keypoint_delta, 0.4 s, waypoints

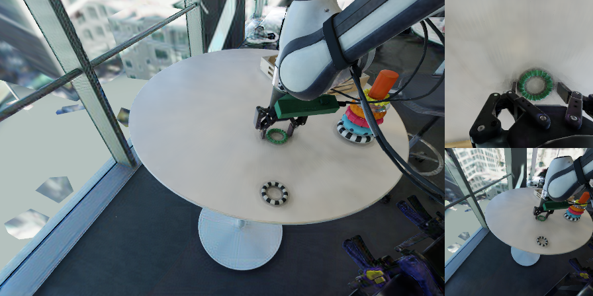R 163 437 465, 0 100 -1, -99 0 -15, 79. Camera 443, 0 73 69, 100 -1 0

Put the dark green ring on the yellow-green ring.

R499500501497500499506501500
